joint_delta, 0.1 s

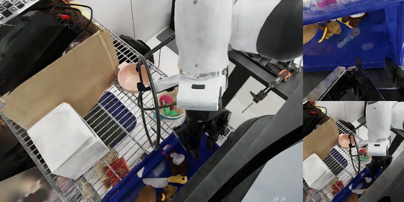R joints -29 52 40 -96 2 153 -83, 736 134 161, 23 48 -84, -96 26 -11, 42. Camera 893 129 611, -30 -34 -89, -76 65 0

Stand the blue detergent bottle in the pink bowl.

R438438546354539579507499
